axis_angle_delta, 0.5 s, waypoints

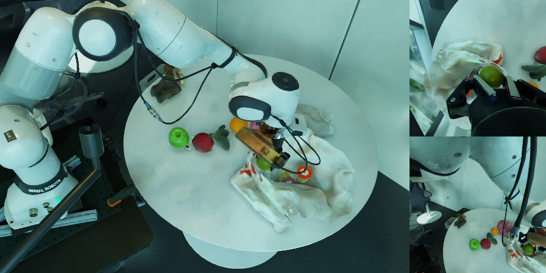R 636 -230 132, 1 -1 -100, -23 97 -1, 61. Camera 172 -672 999, 30 56 -77, 88 -47 0

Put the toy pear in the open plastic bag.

position: 0.8 -0.3 -5.8; rotation: 0.54 0.75 0.39 0.9; gripper: 2.0
